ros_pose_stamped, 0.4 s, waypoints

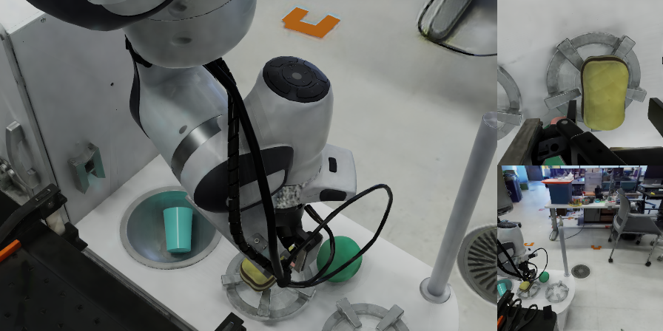R 562 0 92, 3 11 -99, 7 99 11, 70. Camera 135 -335 878, 50 44 -75, 66 -75 0
pose: {position: {x: 0.5623, y: 0.0003, z: 0.0919}, orientation: {x: 0.038, y: 0.998, z: 0.054, w: 0.013}}
gripper: {position: 0.0701}

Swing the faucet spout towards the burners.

pose: {position: {x: 0.6054, y: 0.1413, z: 0.1940}, orientation: {x: -0.110, y: 0.990, z: 0.009, w: 0.084}}
gripper: {position: 0.0560}
